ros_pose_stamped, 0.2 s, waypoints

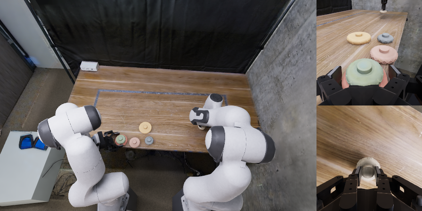R 463 -308 79, -2 -1 -100, -43 90 0, 25. L 343 256 30, 39 -83 -40, -91 -42 0, 85. Camera -87 7 1215, 52 0 -86, 4 -100 2
right_pose: {position: {x: 0.4628, y: -0.3081, z: 0.0793}, orientation: {x: 0.219, y: -0.976, z: 0.001, w: 0.011}}
right_gripper: {position: 0.0253}
left_pose: {position: {x: 0.3435, y: 0.2562, z: 0.0300}, orientation: {x: 0.706, y: -0.451, z: 0.461, w: 0.293}}
left_gripper: {position: 0.0848}

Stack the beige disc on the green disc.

right_pose: {position: {x: 0.4531, y: -0.2329, z: 0.0980}, orientation: {x: 0.216, y: -0.976, z: -0.002, w: 0.002}}
right_gripper: {position: 0.0000}
left_pose: {position: {x: 0.3445, y: 0.2451, z: 0.0739}, orientation: {x: 0.706, y: -0.451, z: 0.460, w: 0.293}}
left_gripper: {position: 0.0838}
